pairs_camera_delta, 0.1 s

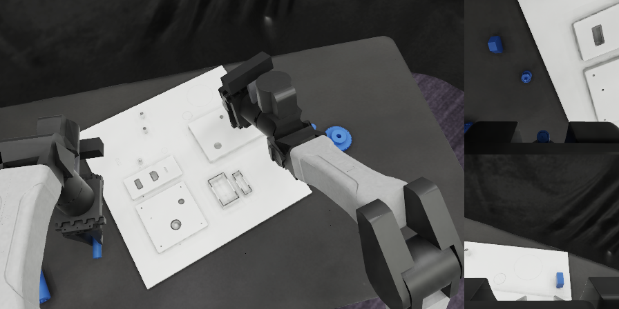R 0 -113 823, -54 -52 66, 80 -56 21, 33. L -248 157 700, 3 47 88, 99 -14 4, 12. Camera 780, 1 -42 -91

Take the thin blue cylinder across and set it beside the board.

R: position x=+15 y=-25 z=+33 rotation rx=-4.7 ry=+0.3 rz=+2.6 grip=-1 | L: position x=+0 y=+22 z=+31 rotation rx=-4.4 ry=-0.3 rz=+1.8 grip=-12
